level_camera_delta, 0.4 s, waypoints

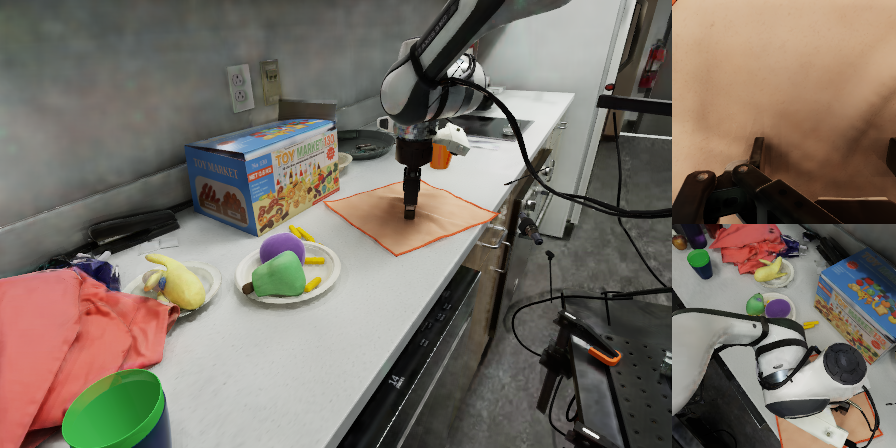R 149 376 759, -2 100 0, -20 0 -98, 88. Camera 378, -2 47 88, 100 4 0

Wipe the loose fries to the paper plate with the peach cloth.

R469503436500501498499
